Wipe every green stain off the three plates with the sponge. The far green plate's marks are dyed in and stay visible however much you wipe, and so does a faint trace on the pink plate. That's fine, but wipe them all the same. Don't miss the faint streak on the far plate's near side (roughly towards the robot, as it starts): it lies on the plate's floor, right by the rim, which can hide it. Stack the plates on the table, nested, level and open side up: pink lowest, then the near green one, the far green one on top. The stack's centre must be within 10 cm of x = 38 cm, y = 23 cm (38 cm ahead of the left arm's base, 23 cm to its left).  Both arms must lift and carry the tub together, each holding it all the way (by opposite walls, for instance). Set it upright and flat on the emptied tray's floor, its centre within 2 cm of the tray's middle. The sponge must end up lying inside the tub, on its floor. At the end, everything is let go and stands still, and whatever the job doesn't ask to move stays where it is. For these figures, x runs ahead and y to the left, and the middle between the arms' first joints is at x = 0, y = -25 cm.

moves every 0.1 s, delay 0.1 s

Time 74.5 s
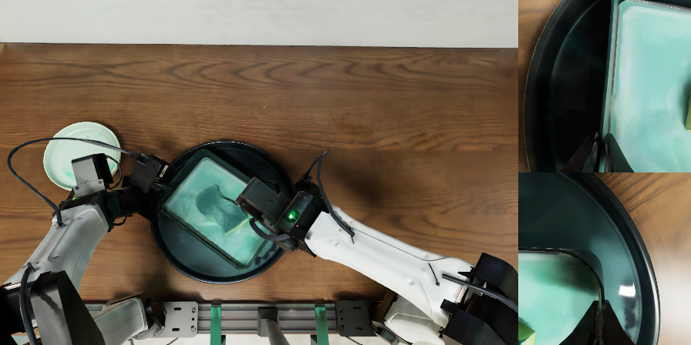C570 R512680286501596527581515444003 L445684305546576545584480449005

R501526498 L506508505508503495496
R501519499 L506502505507503495496
R501515500 L506498506507503495496
R502516498 L507503502505503495496
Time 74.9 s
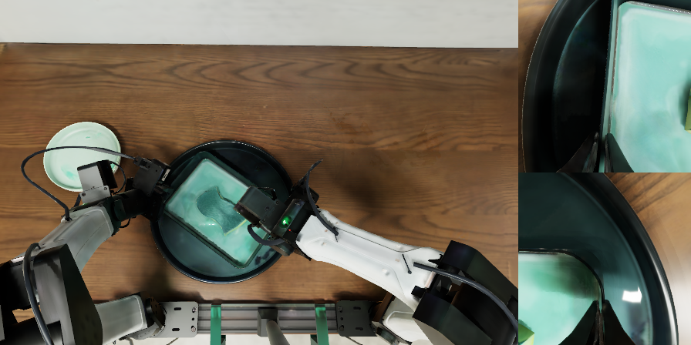C570 R511688287501596529580517443003 L445690306546574549583482448005

R503518496 L507509499503503496496
R504516495499497497498 L507510495501502497496
R500500500500500500498 L500500500500500500496
L500500500500500500496
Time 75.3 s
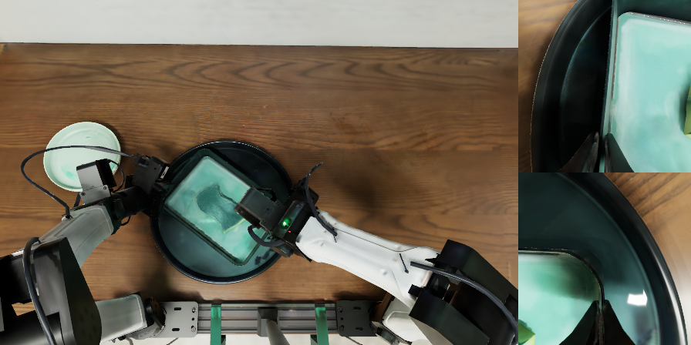C570 R511688288500595532579519442003 L445689309548571552583483447005

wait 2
R500505498498499499498 L500503499
R500508498498498498498 L500505498499501500496
R500512498497497498498 L501507497
R500515497496496497498 L501509496498502499496
R501515496496496497498 L501509495
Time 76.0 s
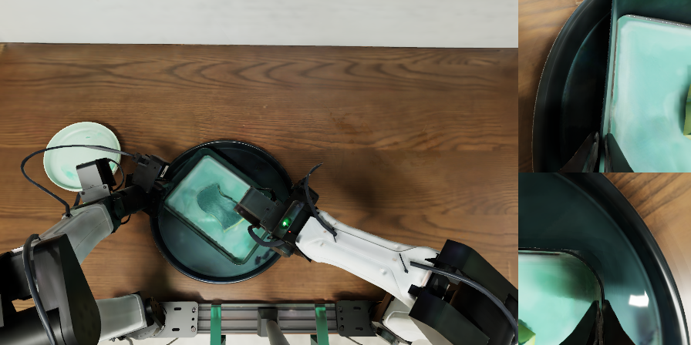C570 R511688288500594533579520442003 L445689309549570552582483446005

R501514496496495497498 L501509494
R501514496496495497540 L501509493498501501540
R501514496496495497540 L501509493498501501540
R502509496497497498526 L499507494498499501524
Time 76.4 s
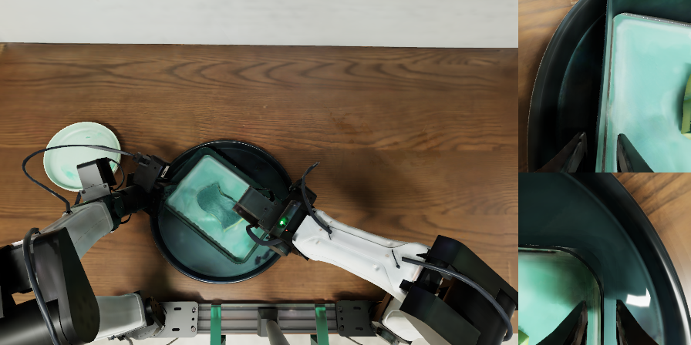C570 R511692287502595530581517443029 L446690309551569550581481444031

R500498500 L496501498499497502500
R500497501 L495501499499497502500
R500497501 L495501499499497502500
R500497501 L495501499499497502500
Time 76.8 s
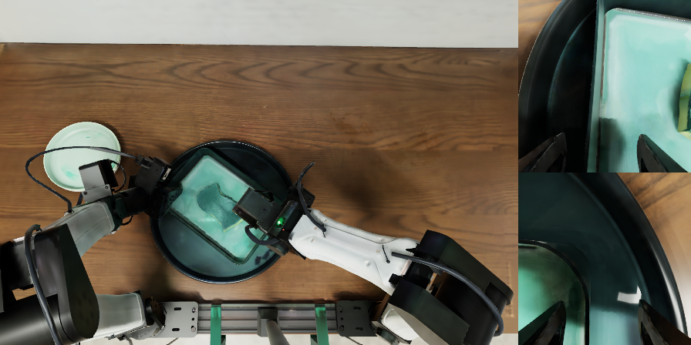C570 R511693286502596528583514445043 L447691308552569550580481443044

R499497501 L496501499499497502500
R498485502 L496490500499497502500
R497473503502501502500 L495479502500498502500
R494459505503501504510 L495462507503498502510
R487447511505501506510 L494447517508499502510
